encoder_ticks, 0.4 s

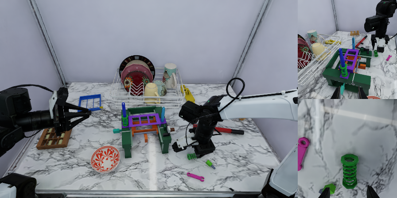R joints 47 95 59 -55 0 -52, 187 -199 59, 0 0 -100, 99 16 0, 46. L joints -13 38 29 -8 50 17, 201 221 259, 43 -88 -19, -90 -42 -7, 24. Camera -186 11 652, 77 -1 -64, 0 -100 2
2580,3130,2722,1424,2045,1454,46,1900,2486,2374,1957,2622,2243,24

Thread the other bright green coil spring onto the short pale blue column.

2579,3174,2687,1504,2054,1442,47,1900,2486,2374,1957,2622,2243,24
